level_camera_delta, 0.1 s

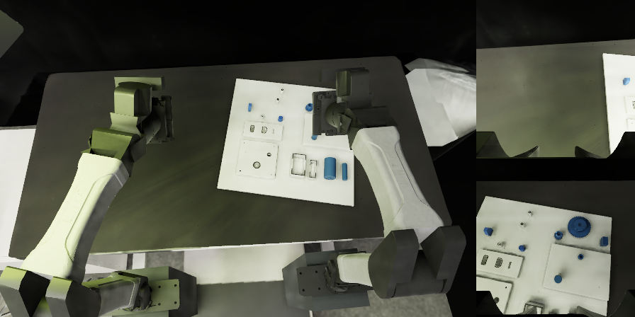R 213 720 395, -4 79 61, 100 0 6, 49. L -198 682 373, 2 69 72, 100 0 -3, 43. Camera 877, -1 92 40, 100 1 0

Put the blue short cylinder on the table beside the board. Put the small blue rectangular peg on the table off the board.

R504534500490500499497 L535516523499501500499
